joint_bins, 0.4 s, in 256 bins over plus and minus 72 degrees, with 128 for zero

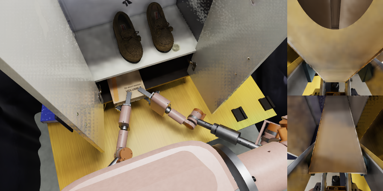R joints 107 -66 -140 -71 34 -24 87, 476 -143 150, 83 56 2, 1 1 -100, 43. L joints -82 -106 144 -67 -52 -35 -25, 472 -80 151, 89 -45 0, -1 -1 100, 43. Camera 55 -8 1108, 38 -14 -91, -33 -94 0

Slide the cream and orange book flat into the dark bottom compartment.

129 129 127 128 128 127 129 244 128 127 129 129 130 125 128 243
